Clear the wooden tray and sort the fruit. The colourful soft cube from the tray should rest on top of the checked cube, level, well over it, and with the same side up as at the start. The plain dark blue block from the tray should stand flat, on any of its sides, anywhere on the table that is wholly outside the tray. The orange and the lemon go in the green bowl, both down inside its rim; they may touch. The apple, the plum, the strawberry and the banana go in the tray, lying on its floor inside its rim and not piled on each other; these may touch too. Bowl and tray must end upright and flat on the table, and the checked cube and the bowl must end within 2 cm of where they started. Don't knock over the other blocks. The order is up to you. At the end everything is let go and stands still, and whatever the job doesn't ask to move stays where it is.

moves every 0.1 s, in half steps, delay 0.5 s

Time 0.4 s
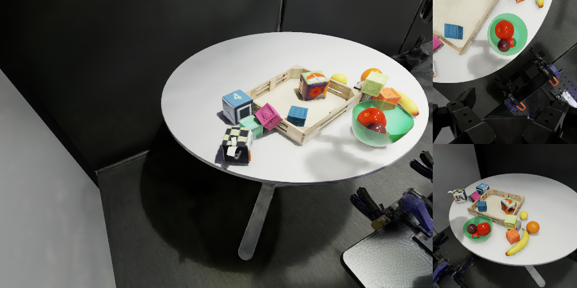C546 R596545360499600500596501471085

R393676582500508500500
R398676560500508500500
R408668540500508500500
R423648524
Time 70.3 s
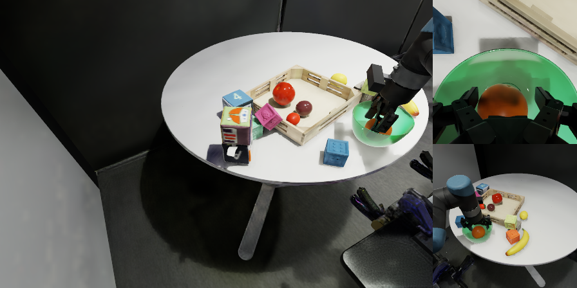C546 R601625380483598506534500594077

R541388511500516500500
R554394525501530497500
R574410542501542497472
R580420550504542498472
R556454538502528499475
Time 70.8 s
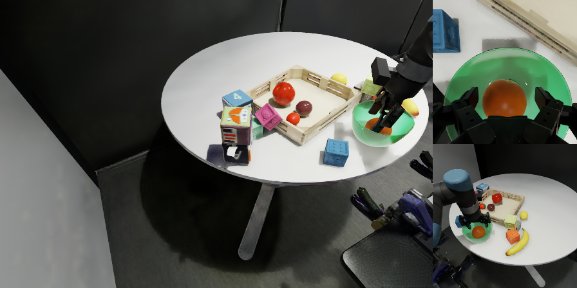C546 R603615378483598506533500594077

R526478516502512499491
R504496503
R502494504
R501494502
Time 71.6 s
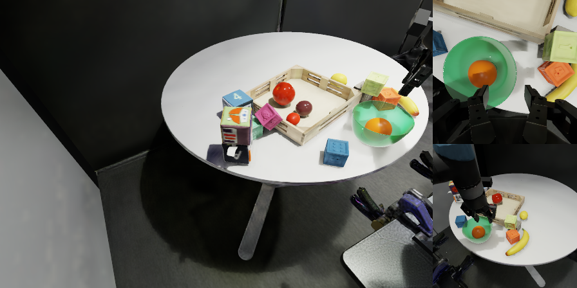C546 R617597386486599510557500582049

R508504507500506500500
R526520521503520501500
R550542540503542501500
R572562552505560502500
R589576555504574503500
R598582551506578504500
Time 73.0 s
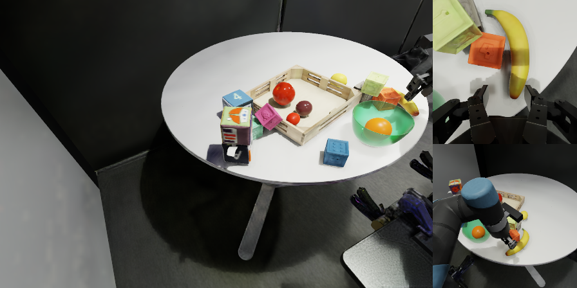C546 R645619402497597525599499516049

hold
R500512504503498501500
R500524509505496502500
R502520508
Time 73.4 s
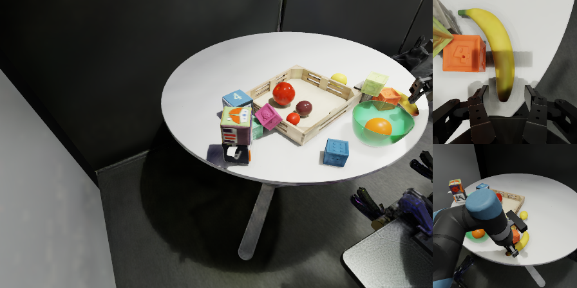C546 R648621402498597526600500509049

R500522504
R500524504
R500522504
R498518505
R496516506
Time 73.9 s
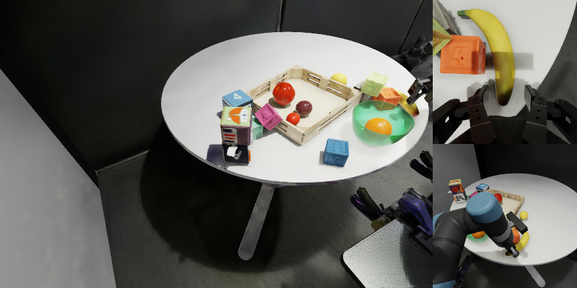C546 R648624403496596528599500511049

R497520508
R496518506
R496514506
R495510504
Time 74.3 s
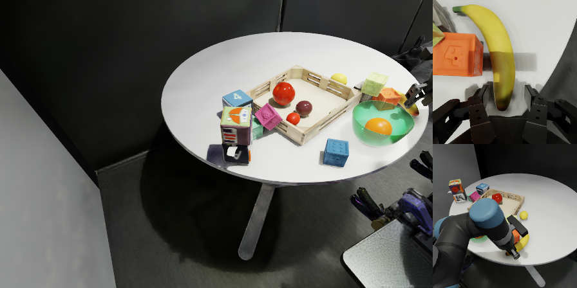C546 R648628404496596528599501511049

R495504504
R495502503
R494498501499498498465
R494498501499498498465
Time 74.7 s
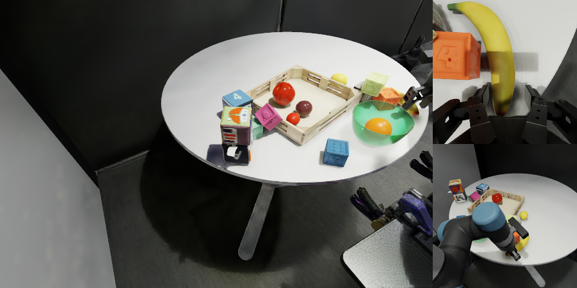C546 R649631405496596528599501510049

R494498501500498500460
R496498502500500500469
R498498501500500500473
R500498500500500500473
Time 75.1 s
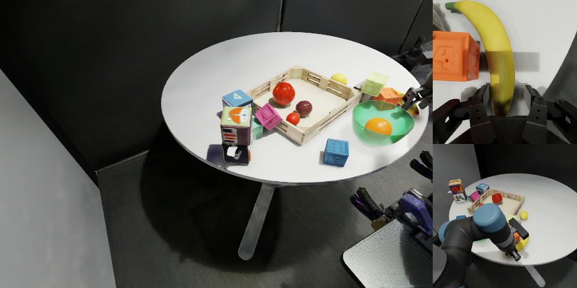C546 R649631405497596528599500511039

R500498500500500500473
hold
hold
hold
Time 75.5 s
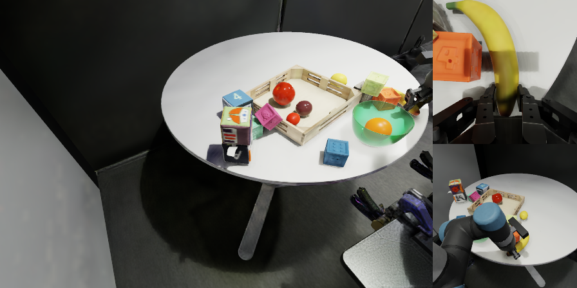C546 R648631405497596528599500511027

hold
R500486496
R500474491
R501432479
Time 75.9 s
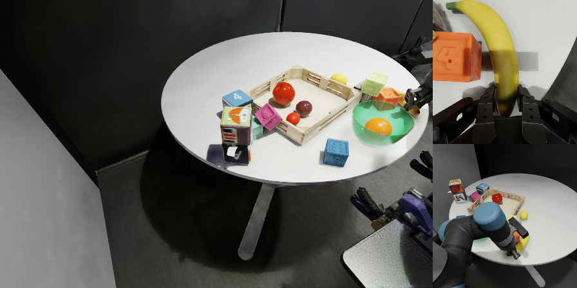C546 R648631405497596528599500511027

R505400469
R507376463
R507378463
R487382477500498500490
R466386490
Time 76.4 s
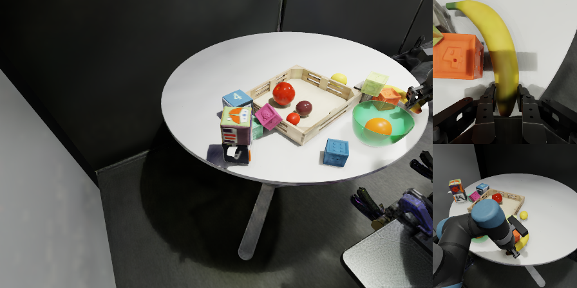C546 R648623403497596527599500511027

R434402514500496500490
R414416528502494499490
R402428541502492499490
R402428541500492500490
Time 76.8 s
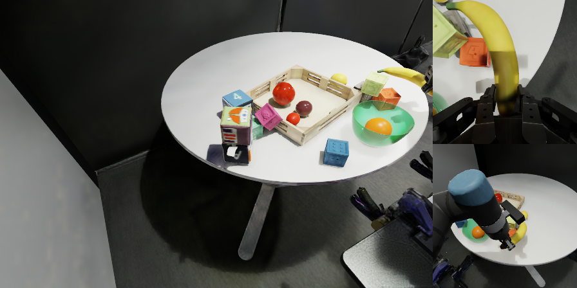C546 R648603398497596527599500511027

R400430541500494500490
R397428540500494500490
R434456525
R472480511
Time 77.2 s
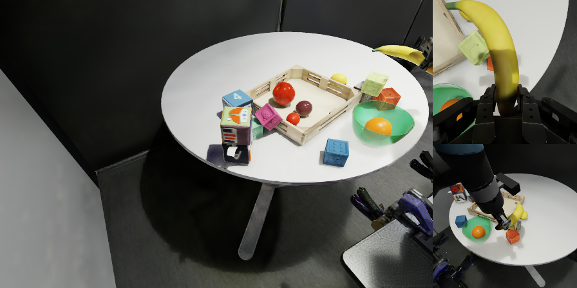C546 R634587402496596528599500515027

hold
hold
hold
R493512508
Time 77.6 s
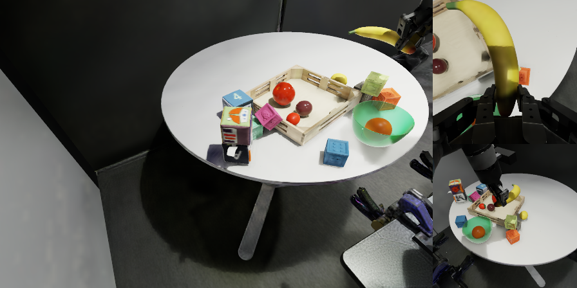C546 R617574409495596528598500518027

R473544526
R441588548
R411630559
R389660556
R378674541
R382670521
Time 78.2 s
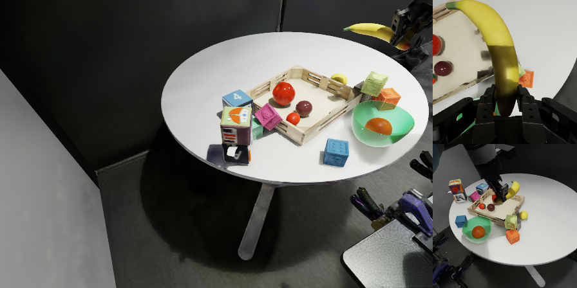C546 R614579411495596528598500518027

R400644504
R434596496
R468544498
R491512500
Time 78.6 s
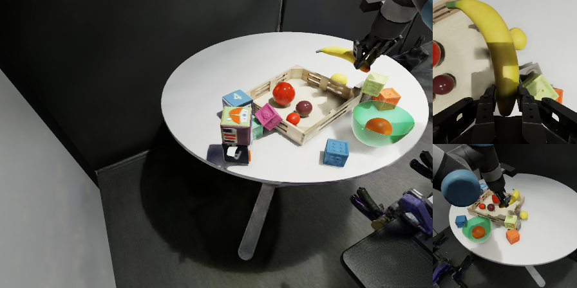C546 R597604420495596528598500518027

hold
hold
hold
hold
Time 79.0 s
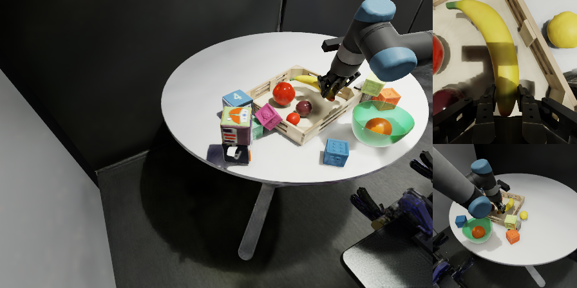C546 R583623420495596527598500518027

R499508503
R498516505
R498522505
R498522505
R498520505
R498516505
R499512503
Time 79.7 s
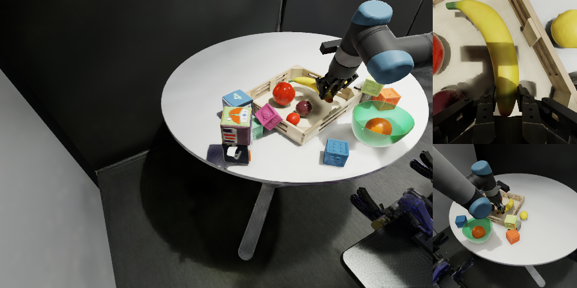C546 R583625421495596527598500518027

R499510503
R498506501500498500522
R498502501500498500522
R500500500500498500522
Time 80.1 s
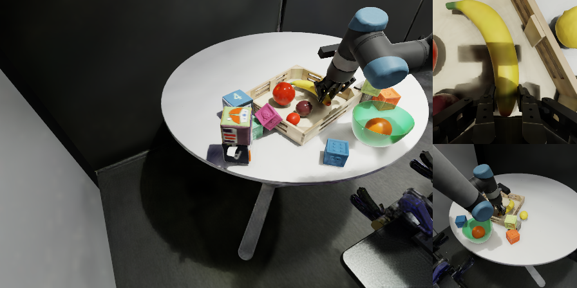C546 R583628422495596527598500518027

R500500500500500500513
hold
hold
hold
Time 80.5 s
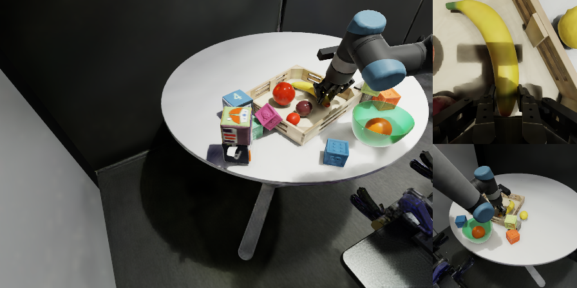C546 R583629422495596527598500519035

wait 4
R502484495
R502470490
R506442490496506502500
R513428494495512503500
R525424515488524503523
R534432535485534505523
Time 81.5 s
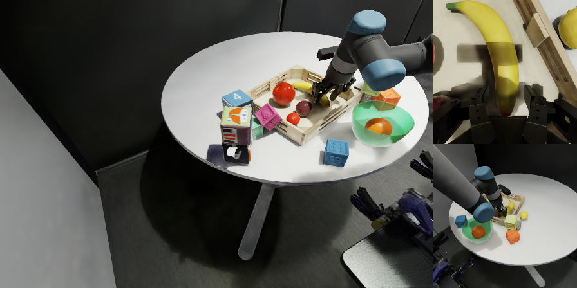C546 R583629422495596527598500519048

R528456531488526503521
R516478515495512503508
R506494504
R506496504
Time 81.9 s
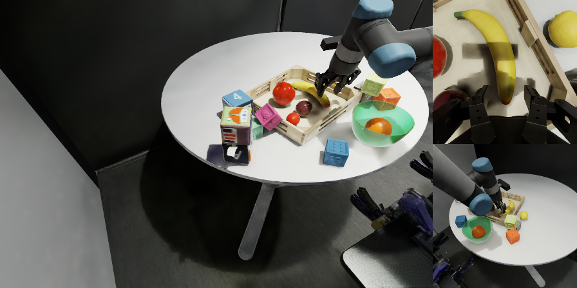C546 R584618421495597524599502513050

R508496503
R508496503
R505498502
hold
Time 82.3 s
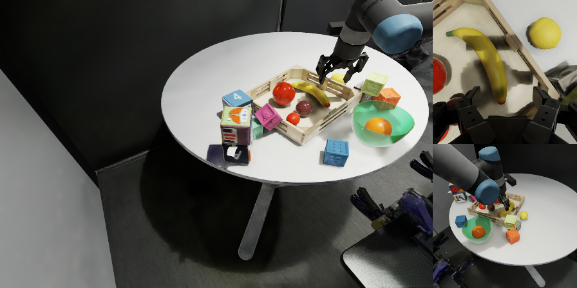C546 R587613424496598519600504502071

hold
hold
hold
hold
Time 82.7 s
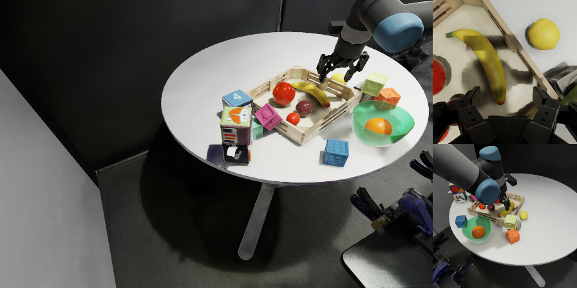C546 R587613425496598519600504502071

R506502513497506499500
R523508544491520500500
R546518582483536502500
R565526607476550501500
R572528608473552500500
R568526590478548500500
R550520558485532501500
R523514524493516499500
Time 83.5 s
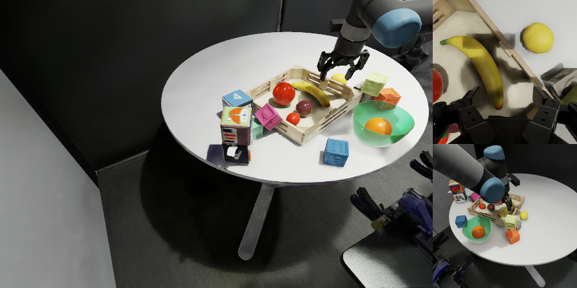C546 R591614432497599515599504491071

R504508505
R499506498
R497506499
R496506497
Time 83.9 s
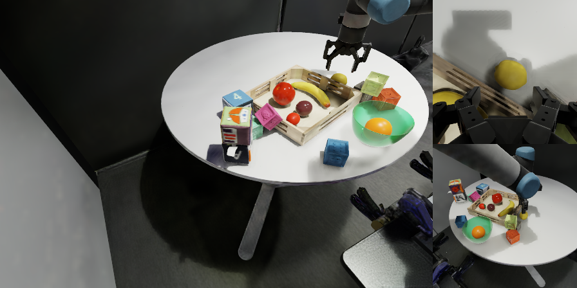C546 R603617449500600501592501461071

R497504499
R497502499
hold
hold
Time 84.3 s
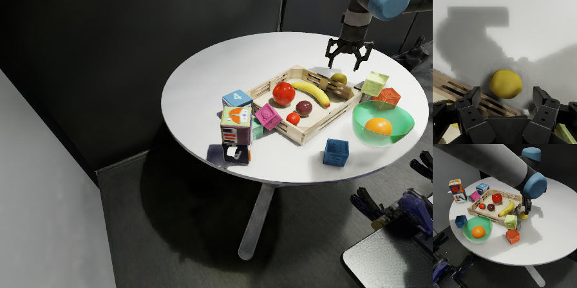C546 R604617450500600500592500460071

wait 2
R497514499
R497526499
R497522499
R499522498
R499526498
R499534498
